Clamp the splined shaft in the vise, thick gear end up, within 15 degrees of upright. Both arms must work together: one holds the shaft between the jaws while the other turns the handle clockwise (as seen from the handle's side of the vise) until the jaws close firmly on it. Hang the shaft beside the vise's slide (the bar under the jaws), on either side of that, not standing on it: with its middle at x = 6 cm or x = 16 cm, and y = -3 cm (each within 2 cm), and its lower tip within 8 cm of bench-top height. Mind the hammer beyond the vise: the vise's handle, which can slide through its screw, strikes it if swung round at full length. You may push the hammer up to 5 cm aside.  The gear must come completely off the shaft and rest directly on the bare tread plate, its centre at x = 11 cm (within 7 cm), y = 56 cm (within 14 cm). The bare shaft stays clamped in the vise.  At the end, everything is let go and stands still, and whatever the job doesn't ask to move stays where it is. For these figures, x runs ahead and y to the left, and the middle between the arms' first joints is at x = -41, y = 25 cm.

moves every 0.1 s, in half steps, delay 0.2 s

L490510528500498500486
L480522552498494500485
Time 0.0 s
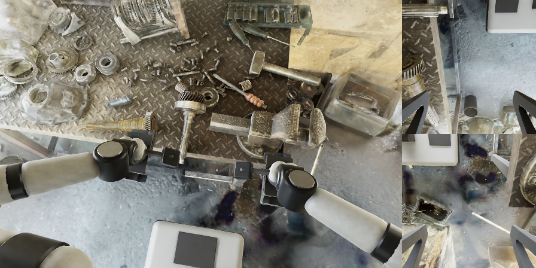C570 R548702283499600498515502599089e593614223 L460701299501600502485502401089e396615255

L475526561498492502491
L482530551496494501500
L485530557496494499500
L479528558498494500500
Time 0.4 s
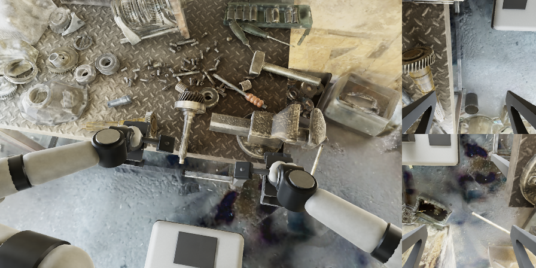C570 R548702283499600498515502599089e593614223 L456704310500600502489502401074e397618258

L480530554498494500500
L482534555496494501500
L480532556498494500500e520520525
L484536551
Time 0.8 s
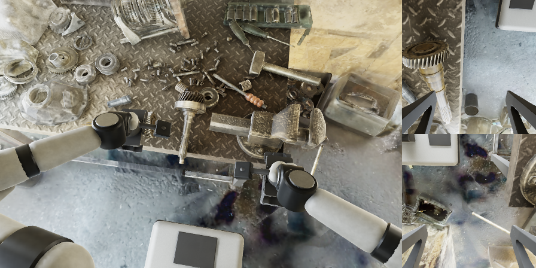C570 R548702283499600498515502599089e593614223 L451709323500600502495502400074e399622262

L486538551498496500500
L487536549
L494524527
L497526517
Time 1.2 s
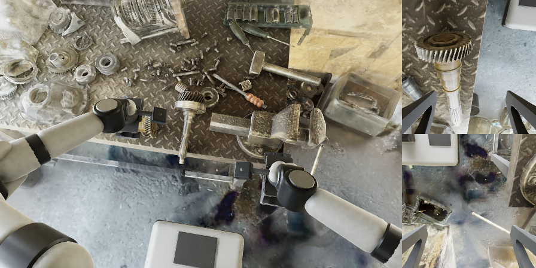C570 R548702283499600498515502599089e593614223 L448715334499600502498502400074e403627266

L493526519498498498500
L489526522
L492522515
L496518511
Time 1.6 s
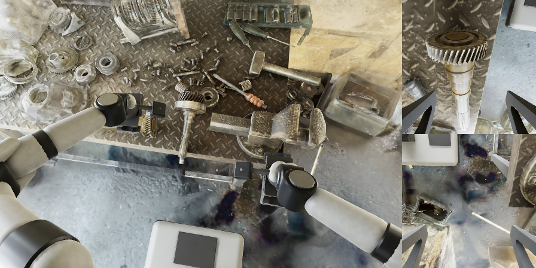C570 R548702283499600498515502599089e593614223 L446719338500600502499502400074e405630268

L497514509
L495514507
L495514507
L495512507
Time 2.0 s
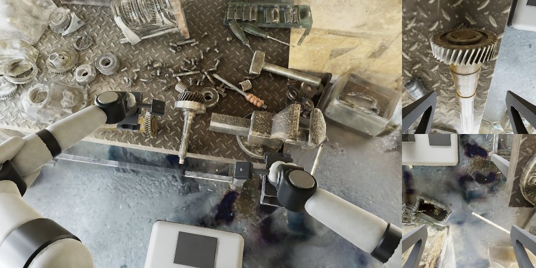C570 R548702283499600498515502599089e593614223 L446722340500600502499502400074e406632269

L495512507
L497510507498498500500
L496508503
L498506498
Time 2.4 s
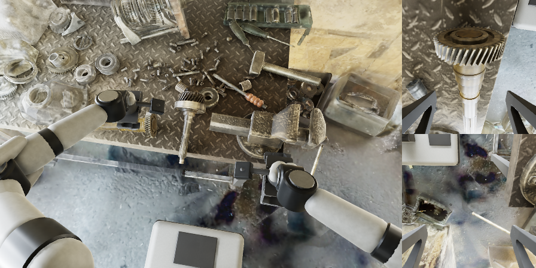C570 R548702283499600498515502599089e593614223 L445723342500600502500502400074e407634270

L496504499
L496504499
L496504499
L496504499
hold
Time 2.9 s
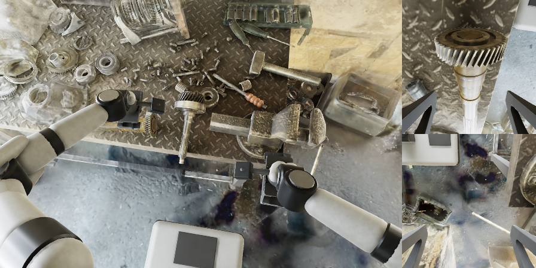C570 R548702283499600498515502599089e593614223 L445724342500600501500501400074e408634270

hold
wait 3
L504526501
L507550503500502500500
L510546496
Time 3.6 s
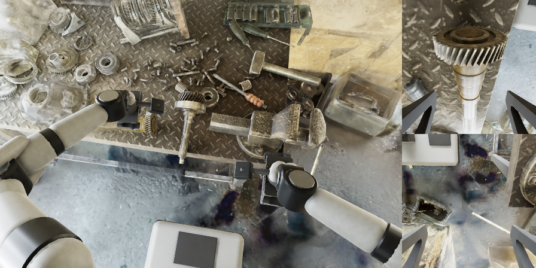C570 R548702283499600498515502599089e593614223 L445725342500600501500501400074e408635270

L509540495
L505534503
L503532506
L504524499
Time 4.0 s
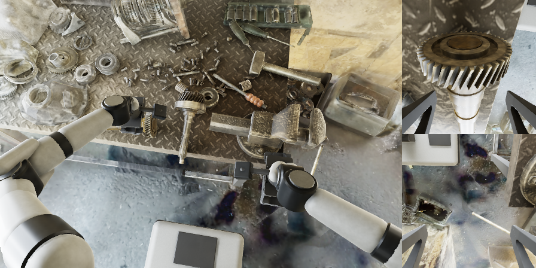C570 R548702283499600498515502599089e593614223 L446733342500600500500500400074e411640271

L506520499
L503516504
L501516506
L502516502
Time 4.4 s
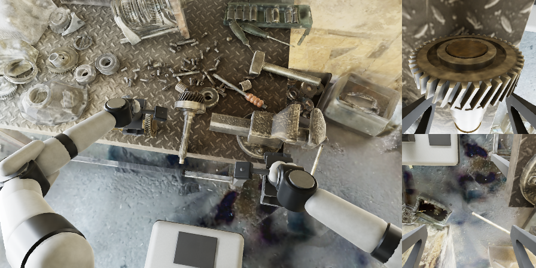C570 R548702283499600498515502599089e593614223 L446738342500600500500500400074e412643271

L502514502
L503512504
L503512504
L502510502
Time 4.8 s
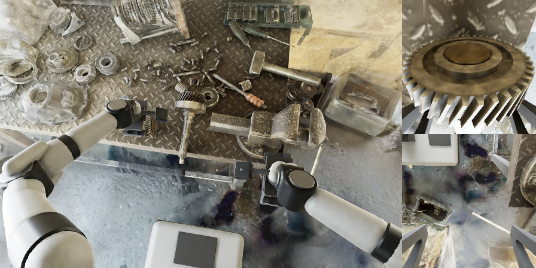C570 R548702283499600498515502599089e593614223 L446741342500600500500500400074e413645272

L502506502
L503502504
L501500504
hold
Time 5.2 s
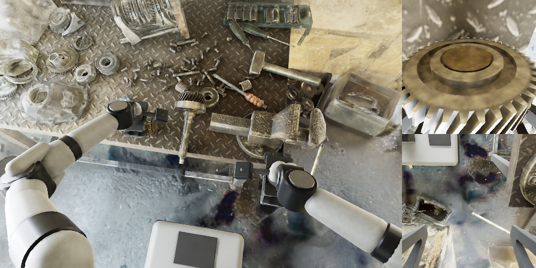C570 R548702283499600498515502599089e593614223 L446742341500600499500499400074e414645272

hold
hold
hold
hold
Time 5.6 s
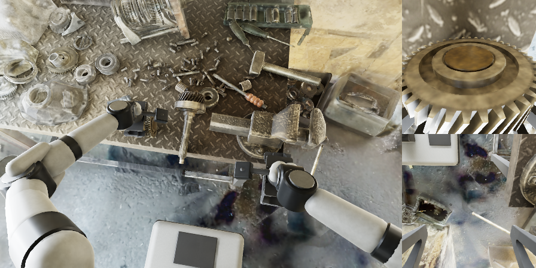C570 R548702283499600498515502599089e593614223 L446742342500600500500500400074e414646272

hold
R500500500500500500460 L502500500500502500460
R500500500500500500460 L500500500500502500460
R500500500500500500468 L500500500500500500460
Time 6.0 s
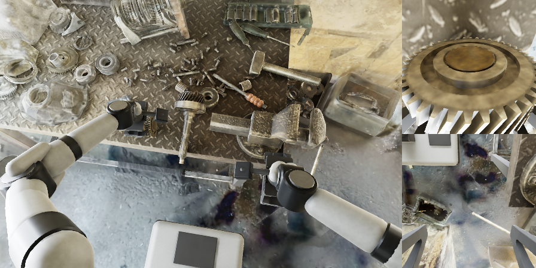C570 R548702283499600498515502599077e593614223 L446742342500600500499500400061e414646272

R500500500500500500489 L502500498498500500460
L502500498500500500460
L502500500500500500460
hold
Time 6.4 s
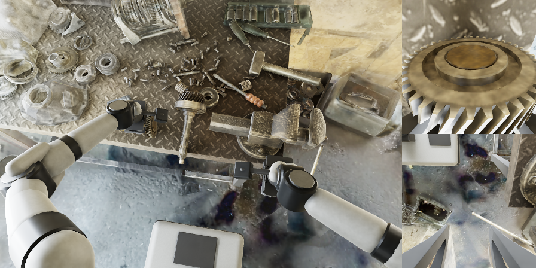C570 R548702283499600498515502599044e593614222 L446742342500600501499501400052e413645272

R517512495505510503500 L498470500
R535524489509522507500 L500440500
R532522485505518505500 L501446504
R528522482503516506500 L496422527
R527520490509518507500e499478480 L494392550514498502490
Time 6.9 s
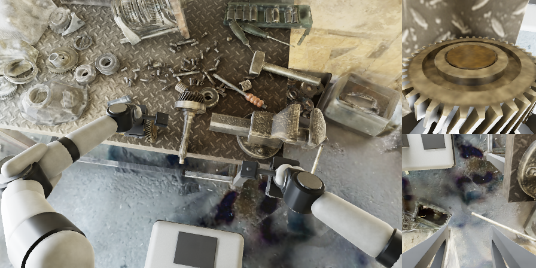C570 R554706282498600502526498597044e594614219 L447742335500600493498493400052e412644271

R531522489507518505500e495476483 L494390554514498502490
R500500500500500500500 L500500500500500500490
R500500500500500500500 L500500500
R497506492 L499488520
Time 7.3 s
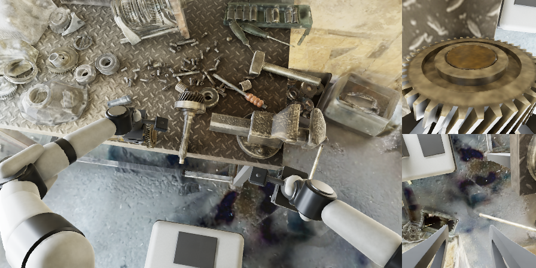C570 R557709280494600505533497594044e594612216 L446742331500599490498490401052e411643270

R504510487 L499500520506500501490
R503504493 L498502512
R501504496 L500502512
R502502498 L498498512
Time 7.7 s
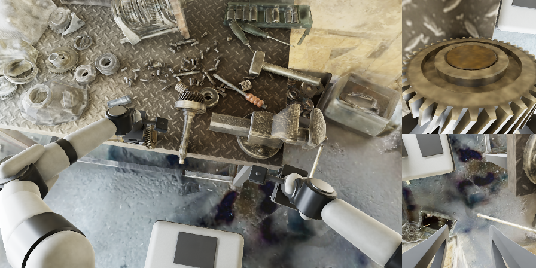C570 R556709280494600505533497594044e594611216 L446742332500600490498490400052e411643270

R502502498 L498498510
R502502498 L498498510
R502502498 L497498509
L497498509
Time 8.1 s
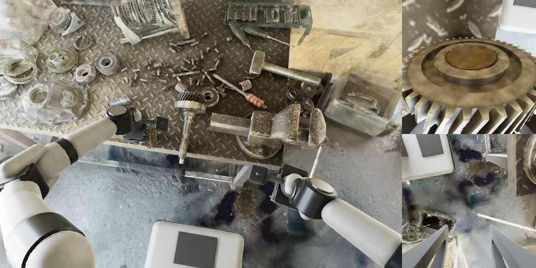C570 R556709280494600505533498594044e594611216 L446742333500600491498491400052e411643270

L499498508
L499498508
L499498508
L499500506
L499500506
L499498508
L499498508
L499498508
R514510496505510503500 L499472494
R529518491509520507500 L499444482
R529516489505516503500 L500448484
R500500500500500500500 L500500500500500500490
R500500500500500500500 L500500500500500500490
L496504515
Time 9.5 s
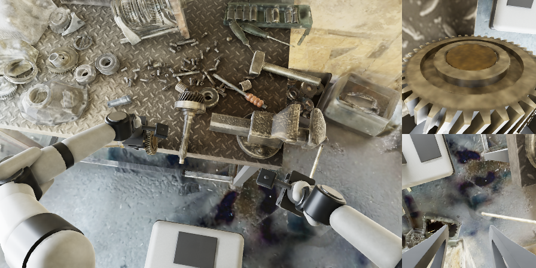C570 R560712277491599508542496591044e594611213 L447743326500599489497489401052e409642269

R506500501 L498504514
R498498502 L498502510
R499496504 L496500511
R499496504 L496500511
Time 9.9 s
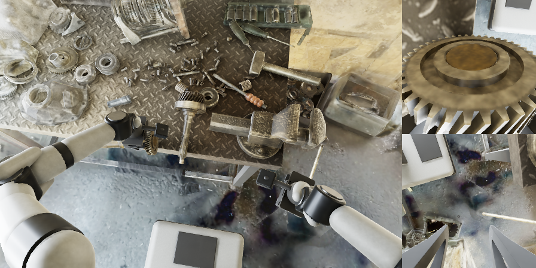C570 R560713277491599508542497591044e594611213 L447743326501599488497488401052e409642269

R512506500505508503500 L496490501
R526514498509516505500 L497480492
R541520492509520505500 L498480488
R541520492507520505500 L498476490
R538518494509520505500 L497458480
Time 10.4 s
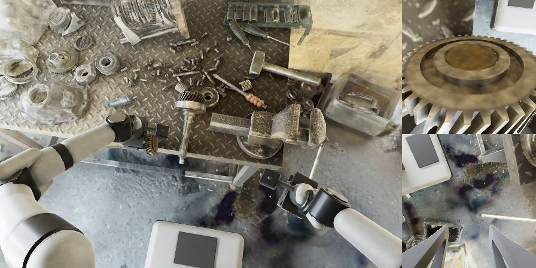C570 R563715276489598513549494587044e594610211 L448743325501599490496490401052e407641267

R534518495509518503500 L497436466
R523514494504512501500 L497434478
R519512495505510503500 L500412512510498500490
R518510497507512505500 L504390536516498502490
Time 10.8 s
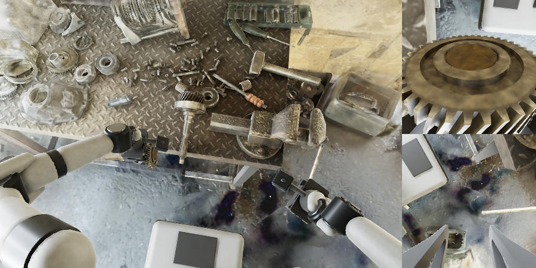C570 R569718275488597519559491580044e594609209 L448742310501598481496481402052e404637265

R527514494505514503500 L507374531516498502490
R519510495502508500500 L507406531514498500490
R516510496502508502500 L512416522510498500490
R516510498505510503500 L517410516506498501490
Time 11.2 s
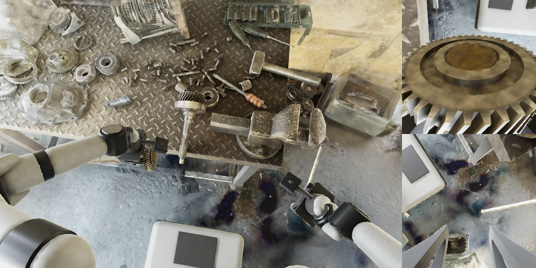C570 R573720274487596524565490575044e594609208 L449728310501599486496486401052e400630262

R523516492507514503500 L523390517508500501490
R517512493504510501500 L523404533512500500490
R516512496502510502500 L533408541515498490490
R516516496505510503500 L538408535511496482490
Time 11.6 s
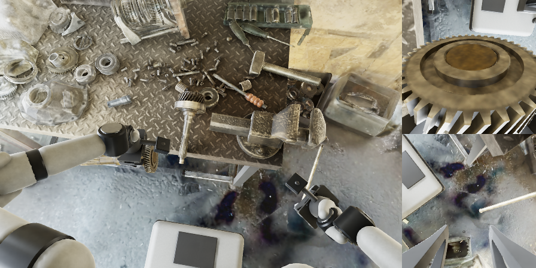C570 R576722274487595529571488570044e595609207 L453718307501599485496485401052e399624261

R521520495507512503500 L549400529510496476490
R519522493505514503500 L557400530514498476490
R519524493505514503500 L562400535516498473490
R515524494505512505500 L561402531516498473490
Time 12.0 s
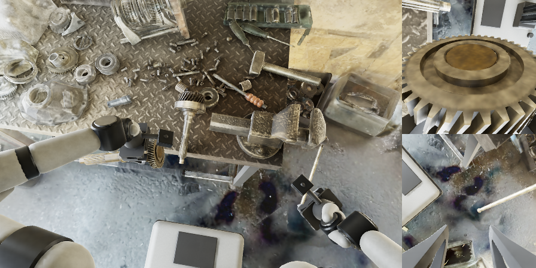C570 R580725274488593533577488563044e595610208 L460708307514598485499484401052e398621260

R513526494505512505500 L564410524514500476490
R512528496507514505500 L570416518512500476490
R510530498507514505500 L575418515512500474490
R508532497505512505500 L579418516514500472490
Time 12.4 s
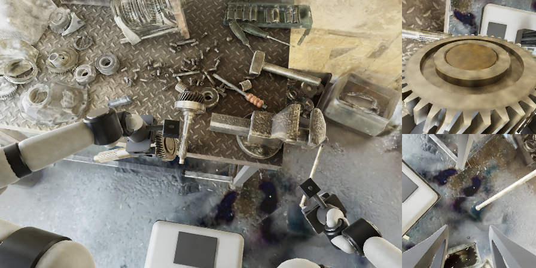C570 R584730273489592539583487555044e595613208 L470698308529595488501488401052e396619259

R508532497505512505500 L581418516514502472490
R506532497507512505500 L585420513514502472490e509482509
R506532501507512505500 L590418508514504472490e512482512
R506534501507512505500 L596416505514504470490
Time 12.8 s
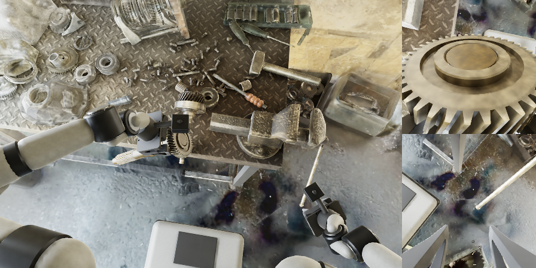C570 R586736271490590543588488546044e596617209 L481691308544590492504489401052e397620259

R506534501507512505500 L595416510515504469490
R504536501507512505500 L598416507517504467490
R502538502505512505500 L603418500515504467490
R502538502507512505500 L606418494513506466490e519504521
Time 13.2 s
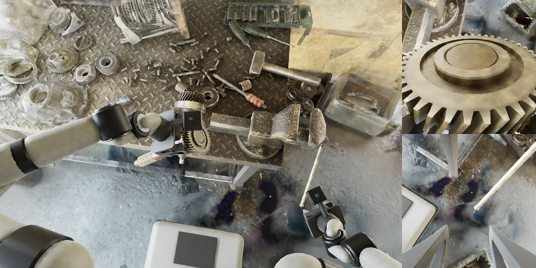C570 R589742271491587548592488538044e596623210 L494685308556583496506491401052e399622262

R500540502507514505500 L608420489513506464490e522504523
R500542500507514505500 L606420494515506463490
R498542500507512505500 L605422496515504465490
R500544500507512505500 L604426494515504463490
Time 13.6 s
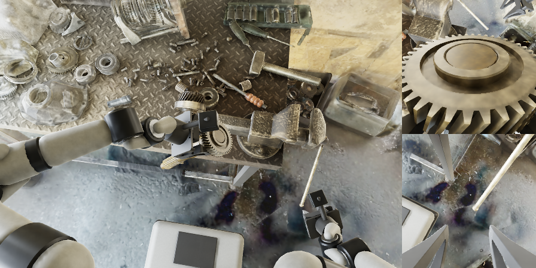C570 R590750271494585552595489528044e596630211 L508681306569572499506493400052e402627265

R500544502505512505500 L609424487512504462490
R498544502505512505500 L611420485512504462490e539528528
R497542505507514505500 L613420483512506460490e543530530
R498544502507514505500 L612418481514506459490
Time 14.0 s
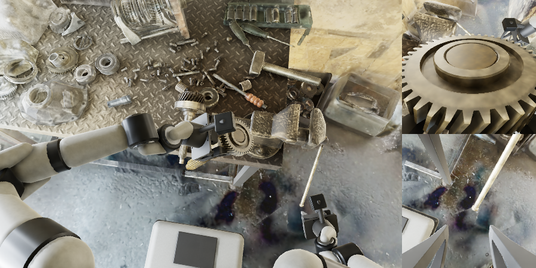C570 R592758270497583556598491519044e595639212 L522680305578562504509494401052e407635269

R496544503507512507500 L613414483516504457490
R497544505507512507500 L614412480513504455490
R497542507505512505500 L614412476511506456490
R493542505505512505500 L613410472513506455490
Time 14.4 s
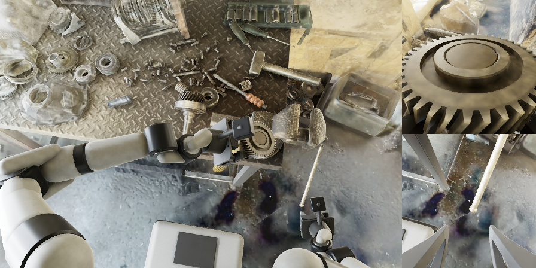C570 R594766271501580560599492509044e593648212 L537680304586550507511496401052e414644272

R491542509507510507500 L613404472513506453490
R493542509507510507500 L615398472513504451490
R493540509505510507500 L615392472512504450490
R492538513505510507500 L613386470512504450490
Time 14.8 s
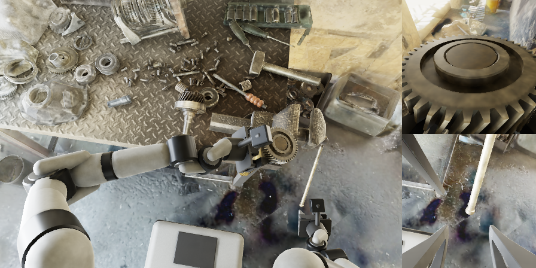C570 R595773272504577563600494500044e590656212 L551682301592538510512496401052e424655273

R490522512503506506500 L583384475510506458490
R490522514503506504500 L583378475511506456490
R494528515505506503500 L592376478513504451490
R492522513505504503500 L578378478511504456490
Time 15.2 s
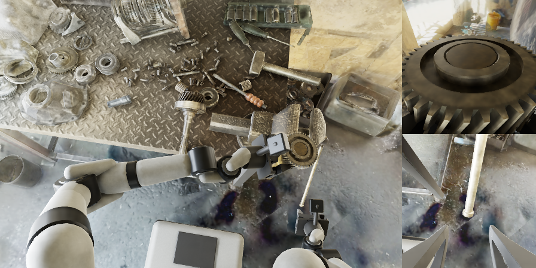C570 R596778273507576565600496494044e586663212 L563683299596527512513497401052e434664272

R486520512503502506500 L578372466508508462490
R492512511 L561368474509508466490
R492506511 L548366484509506466490
R492508511500500502500 L554362482511506464490
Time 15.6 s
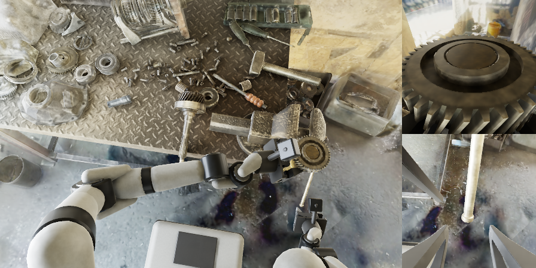C570 R596782275508575566600498491044e584667213 L572685298597521513514497401052e440668270

R493508509 L552366484511506466490
R491504509 L546366483509506466490
R490502504 L535362478509508466490
R493508509500500502500 L549364478509508466490
